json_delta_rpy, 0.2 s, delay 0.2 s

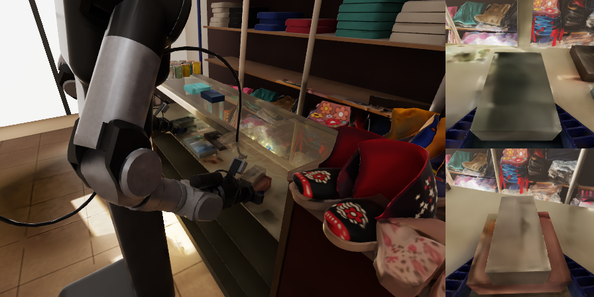R 300 -178 28, 89 30 -34, 32 -95 0, 96. L 320 412 27, 94 4 -34, 5 -100 0, 86. Camera -163 -675 553, 50 72 -49, 82 -57 0

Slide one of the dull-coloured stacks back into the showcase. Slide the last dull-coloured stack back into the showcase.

{"right": {"position": {"x": -0.1, "y": -3.0, "z": -1.0}, "rotation": {"roll": 0.0, "pitch": -0.1, "yaw": -0.4}, "grip": 0.53}, "left": {"position": {"x": -0.7, "y": -4.3, "z": 0.7}, "rotation": {"roll": -0.1, "pitch": 0.0, "yaw": -0.7}, "grip": 0.44}}
